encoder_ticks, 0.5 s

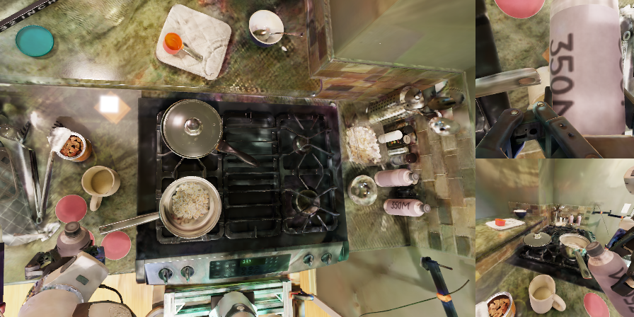R joints 51 -14 7 -132 -14 138 68, 322 455 222, 30 18 -94, -1 98 19, 65. Camera 444 216 929, 13 -23 -96, -1 -97 23
2627,1893,2125,546,1886,3616,2817,65

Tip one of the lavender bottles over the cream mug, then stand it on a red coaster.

2545,1878,2305,449,1429,3689,3202,25
